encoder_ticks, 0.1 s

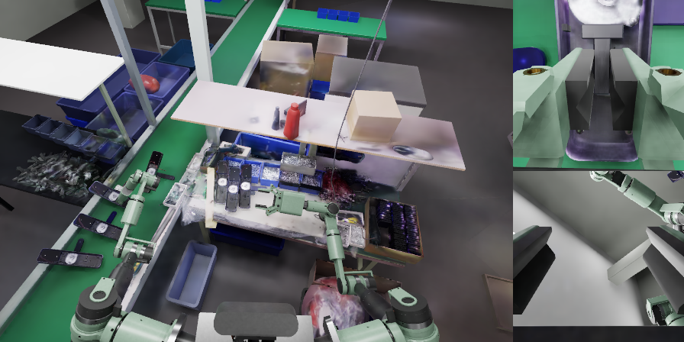R joints 133 -93 -75 -61 97 82 56, 522 -3 296, 3 99 17, -71 14 -69, 58. L joints 35 76 -89 -50 15 97 -75, 650 707 57, 16 55 -82, 96 -29 -1, 9. Camera -108 5 1244, 63 0 -77, 2 -100 2
3560,991,1197,1349,3146,2983,2688,58,2450,2912,1034,1479,2216,3151,1196,9

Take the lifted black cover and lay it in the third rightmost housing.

3560,991,1197,1349,3146,2983,2688,60,2453,2912,1033,1478,2215,3146,1198,0
